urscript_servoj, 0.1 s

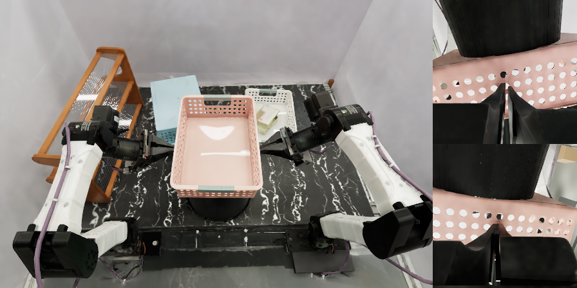R joints 12 67 70 -76 -57 99, 163 -99 307, -5 84 -54, -98 -15 -15, 0. L joints -1 62 65 -79 60 -96, 167 133 310, 12 -87 -48, 99 5 16, 0. Camera -199 21 864, 57 0 -82, -2 -100 -1
servoj([0.2159, 1.1776, 1.2162, -1.3218, -0.9912, 1.7356]) # right
rq_move(255) # right
servoj([-0.0252, 1.0751, 1.1317, -1.3848, 1.0490, -1.6780]) # left
rq_move(255) # left

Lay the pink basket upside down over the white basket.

servoj([0.2336, 1.1624, 1.2433, -1.2127, -1.0198, 1.8149]) # right
servoj([-0.0676, 1.1010, 1.1810, -1.3223, 1.0861, -1.7446]) # left
